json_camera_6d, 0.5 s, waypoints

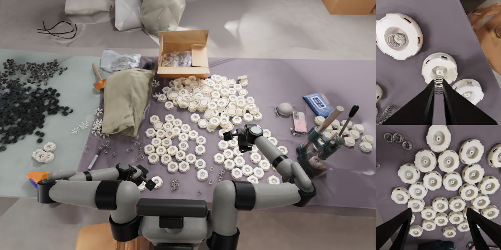R 288 107 1167, 0 56 83, 0 -83 56, 79. L -256 305 1179, 0 56 83, -58 67 -46, 11. Camera 1203, 0 -56 -83
{"right": {"position": [0.288, 0.107, 1.167], "rotation": [-1.000, 0.001, 0.003, 0.001, -0.827, 0.562], "gripper": 0.079}, "left": {"position": [-0.256, 0.305, 1.179], "rotation": [0.811, 0.484, -0.328, -0.585, 0.671, -0.456], "gripper": 0.011}}

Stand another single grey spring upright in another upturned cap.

{"right": {"position": [0.288, 0.107, 1.167], "rotation": [-1.000, 0.000, 0.003, 0.001, -0.827, 0.562], "gripper": 0.079}, "left": {"position": [-0.256, 0.315, 1.190], "rotation": [0.813, 0.481, -0.328, -0.582, 0.675, -0.453], "gripper": 0.006}}
